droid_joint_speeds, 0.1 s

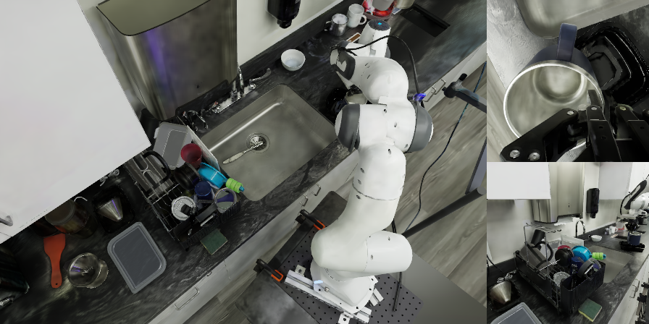R joints -51 36 -10 -88 5 124 54, 368 -602 162, -1 -1 -100, 89 -45 0, 6. Camera 98 344 1251, 31 -33 -89, -74 -67 -1

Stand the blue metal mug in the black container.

[-0.09, 0.19, -0.01, 0.32, 0.03, -0.13, -0.08, 1.00]
